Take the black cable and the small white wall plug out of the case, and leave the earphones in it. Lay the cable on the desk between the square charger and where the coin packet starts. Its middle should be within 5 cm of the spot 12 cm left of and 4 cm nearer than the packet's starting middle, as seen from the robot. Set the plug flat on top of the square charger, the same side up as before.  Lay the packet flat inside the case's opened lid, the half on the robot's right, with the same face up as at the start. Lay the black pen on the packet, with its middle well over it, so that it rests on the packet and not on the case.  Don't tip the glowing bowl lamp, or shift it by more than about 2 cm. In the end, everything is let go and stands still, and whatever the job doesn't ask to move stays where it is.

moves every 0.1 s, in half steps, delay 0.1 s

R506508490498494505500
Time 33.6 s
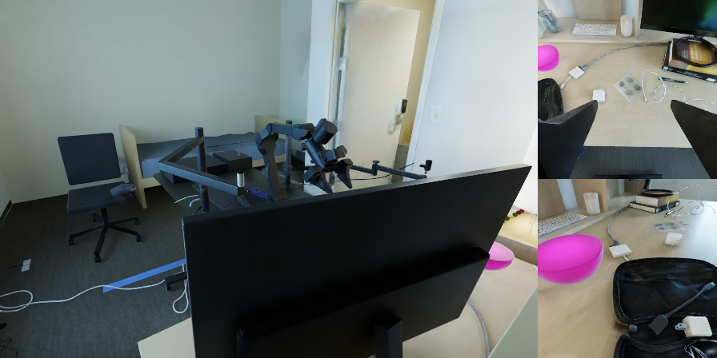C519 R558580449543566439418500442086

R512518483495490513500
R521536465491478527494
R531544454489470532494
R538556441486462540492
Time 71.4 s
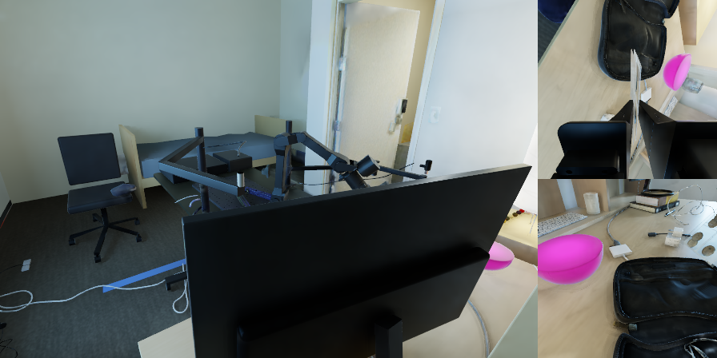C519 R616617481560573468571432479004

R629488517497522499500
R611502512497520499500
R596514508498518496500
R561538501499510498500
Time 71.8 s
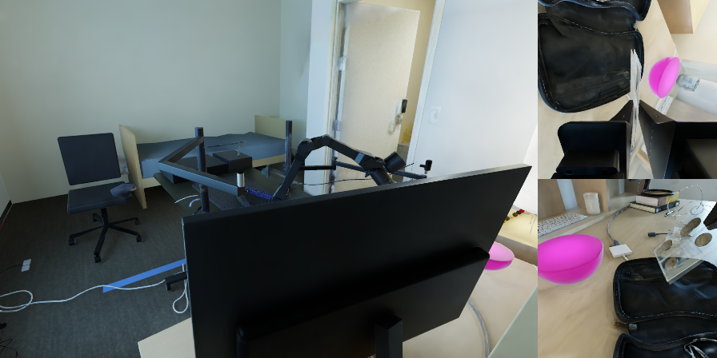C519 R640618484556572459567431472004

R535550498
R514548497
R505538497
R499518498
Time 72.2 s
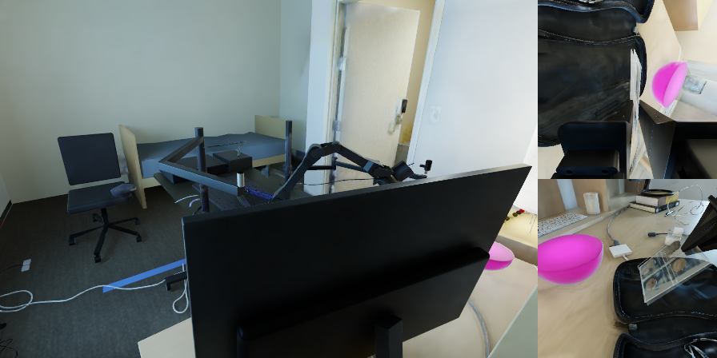C519 R644626484555572457566431470004

R498508501
hold
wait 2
R499510503500502500508
R500518509
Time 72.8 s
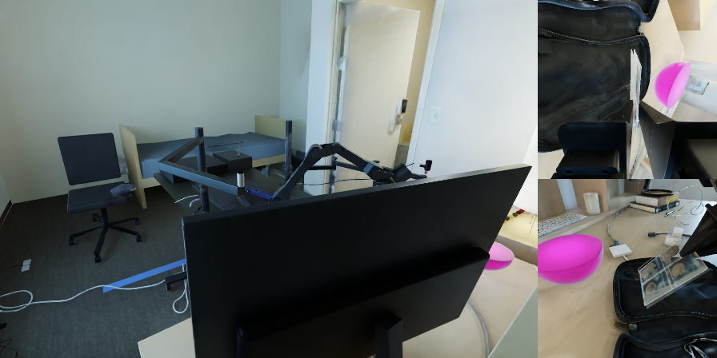C519 R644628484555572457566431470004

R492524511500500500514
R484526508
R481526507500500500496
R484522508500500500490
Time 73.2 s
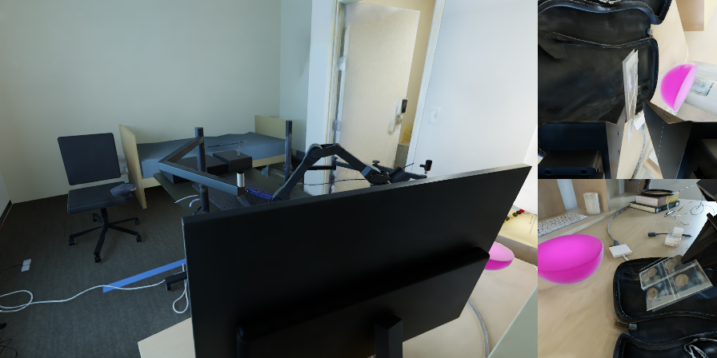C519 R642632485555571457566431471013

R484526508
R482530509
R485528505
R487528506
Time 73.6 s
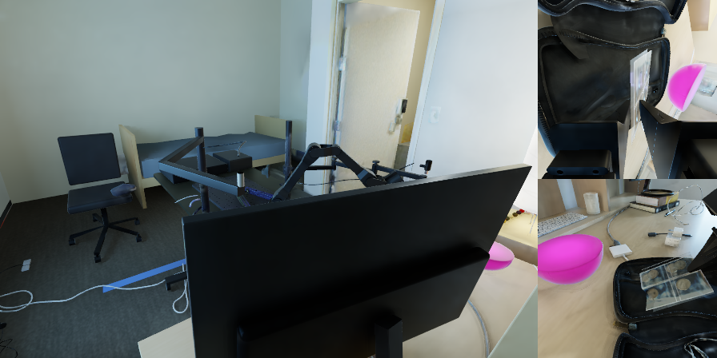C519 R638637487556571457566431471011

R489528505
R489530505
R492520502
R494514501
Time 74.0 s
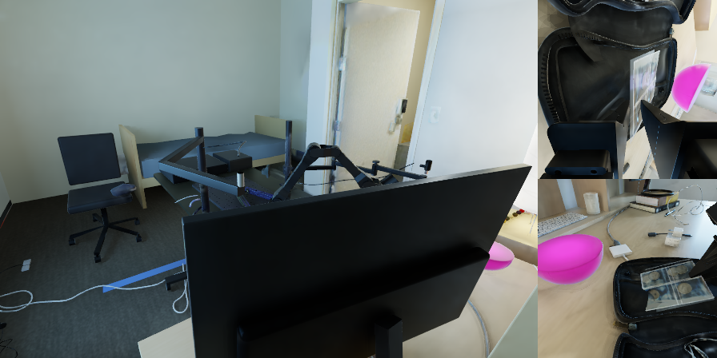C519 R637640488556570457565430471013

R496508500
R496510502
R496510500
R496508500
R498506501
R498504501
R498506501
hold
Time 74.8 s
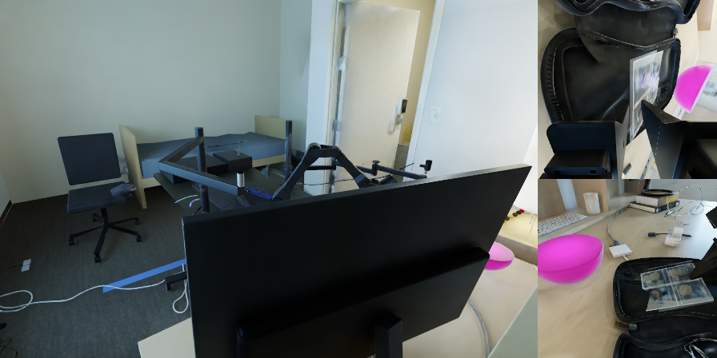C519 R637641488556571457565430471013

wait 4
R491500504500500500515
R479498508500502500515
R474480515500500500511
R478454518
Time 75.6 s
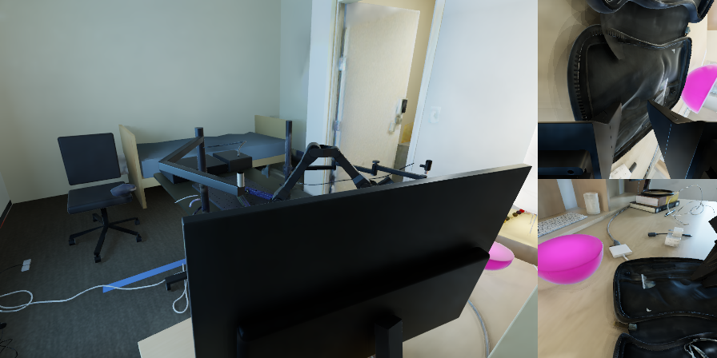C519 R633643489554572457567432470029

R478430520
R478418518
R477418503499502498500
R474426484
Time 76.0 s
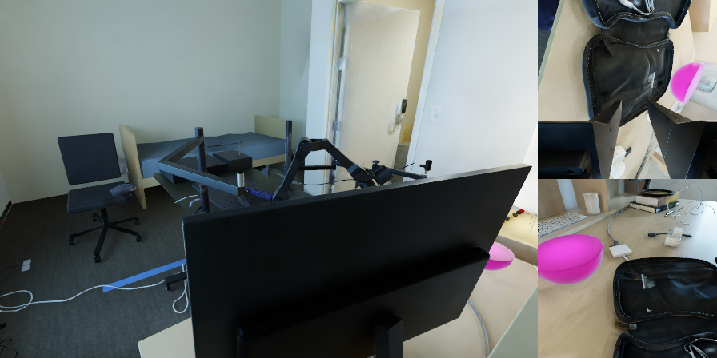C519 R628630493554572457567432470031

R447436457501506502500
R423442440504508504500
R405454426504510504500
R402464424504512504500
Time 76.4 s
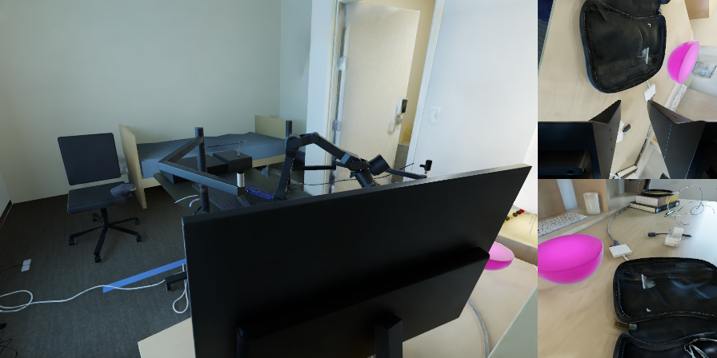C519 R616619484550575456568435466031

R399472418504514504500
R399474418504516504500
R402478415504520503500
R404478414504522503500
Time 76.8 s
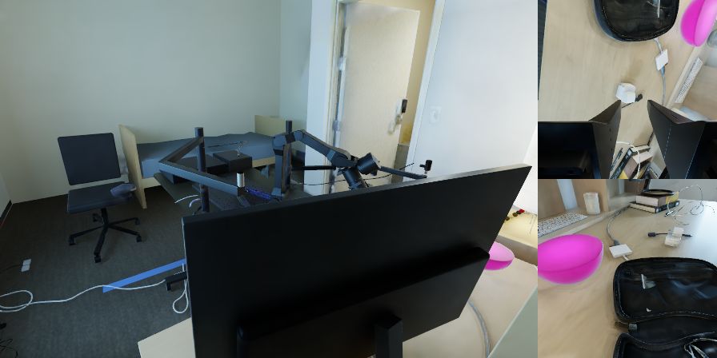C519 R593614465541579454566440455031

R407478412505522502500
R406478410505522502500
R409480407504522498500
R411482406504522498500
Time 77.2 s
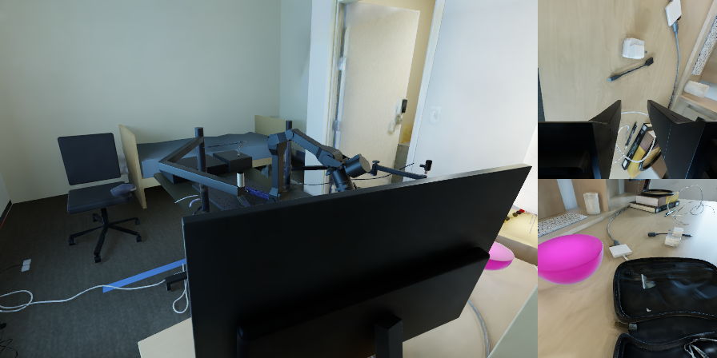C519 R574611447532582452558443442031

R414484402504522498500
R415484401504522498500
R416486399504520498500
R417488396504518498500
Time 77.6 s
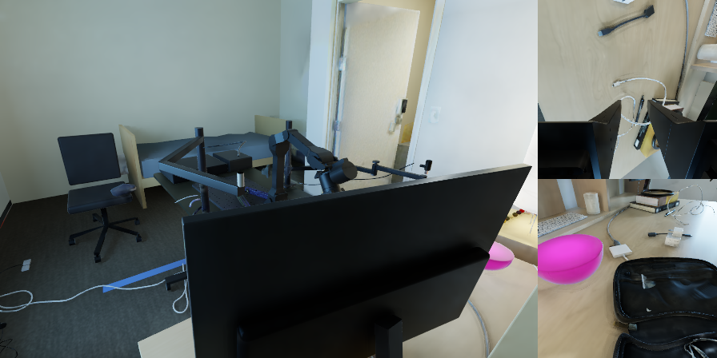C519 R559610430525584451549445432031

R418490393503516496500
R421490394500514496500
R423492393500512496500
R425494390500510496500
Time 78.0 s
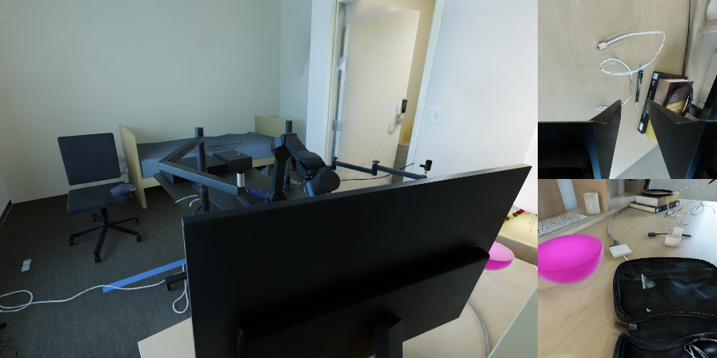C519 R542610409522585452540447425031

R433506392500506496500
R440516393500504496500
R464542404499502498495
R482562415499502498495
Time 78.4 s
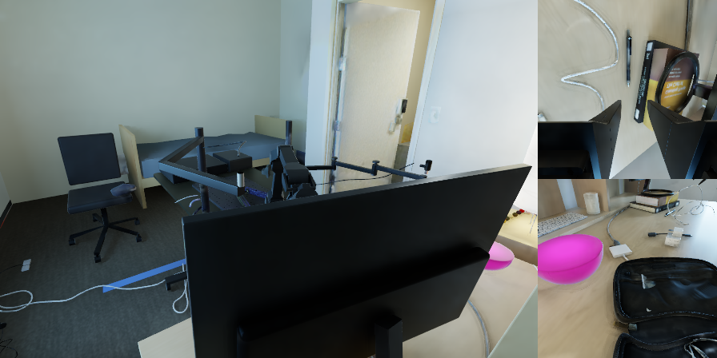C519 R529615388522585452535448423030

R502566437497500499492
R510562453
R509544469497500499495
R509526478
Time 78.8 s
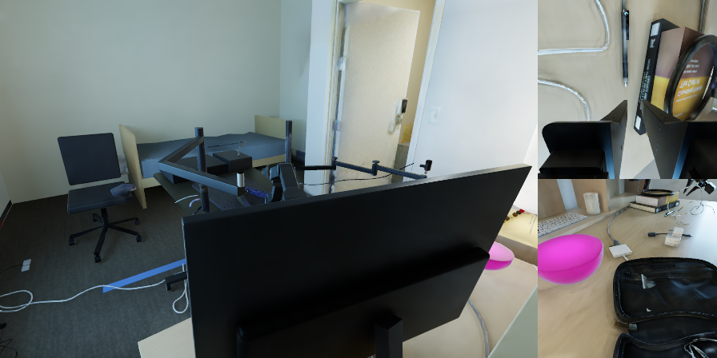C519 R529629377522585453535448422019

R503508487
R499496494
R500490496
R501490497
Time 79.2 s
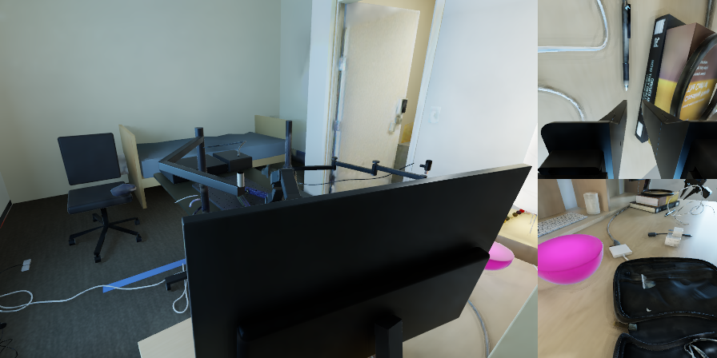C519 R530633375522585453535448422017

R500490496
R499494498
R499496498
hold
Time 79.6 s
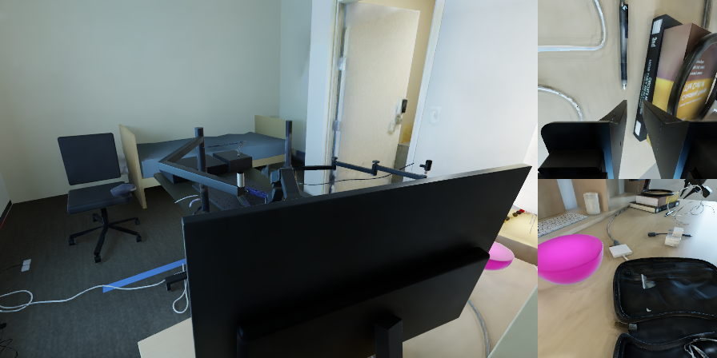C519 R530632375523585452535447423017

hold
R508516494
R514536488
R523554480497500499500
R528564475
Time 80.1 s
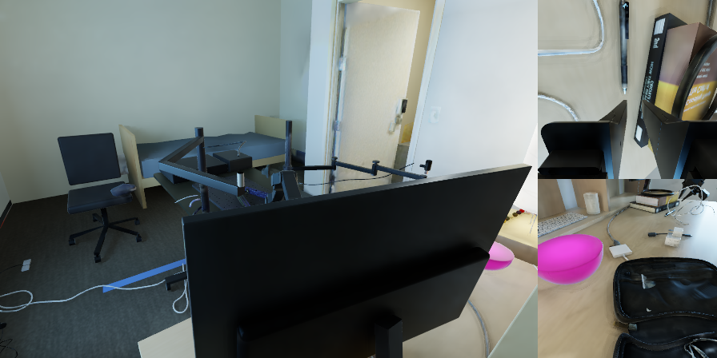C519 R532636373523585452535447423017

R521554479
R514542484
R511522486
R508512485
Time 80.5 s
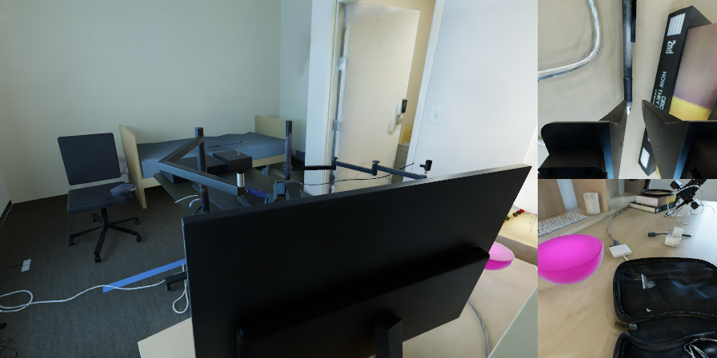C519 R535646370523584451535446423017

R504512489
R502514495
R502510499
R501506502
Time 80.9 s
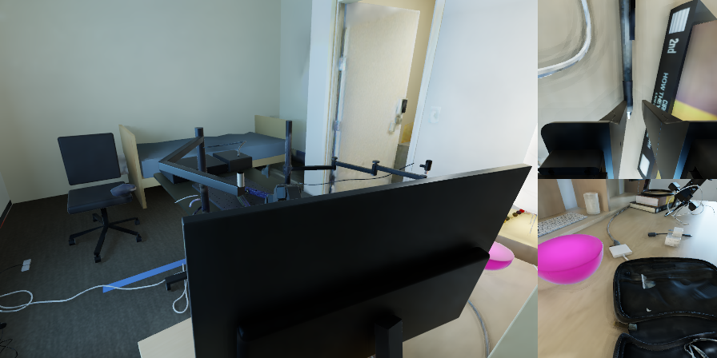C519 R536648368523584451535446424018

R500504500
R500506500
R502504499
R498504501
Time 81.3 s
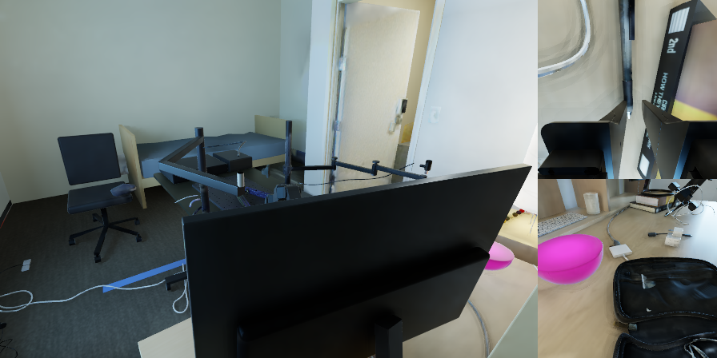C519 R536648368523584451535445424018

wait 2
R501504502
R501504502500500500495
R500504500500500500495
R501504502500500500494
R500502500500500500495
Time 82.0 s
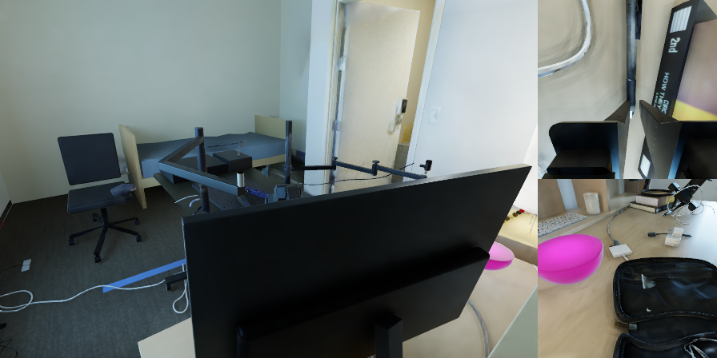C519 R536648368523584450535445424011

R502500499500500500495
R502500499500500500495
R500500500500500500495
R500498500500500500495
